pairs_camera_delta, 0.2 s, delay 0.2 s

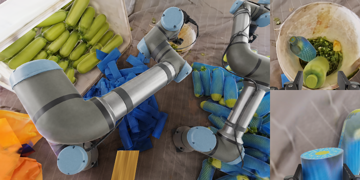R 815 -362 1080, 16 53 83, 58 63 -51, 63. L 195 -283 783, 23 -13 96, 82 57 -12, 59. Camera 920, 7 -33 -94

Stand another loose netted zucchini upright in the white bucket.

R: position x=-37 y=-47 z=-107 rotation rx=+7.8 ry=-2.1 rz=+0.5 grip=-40 | L: position x=-83 y=+0 z=-34 rotation rx=+1.7 ry=-2.4 rz=+0.5 grip=-1
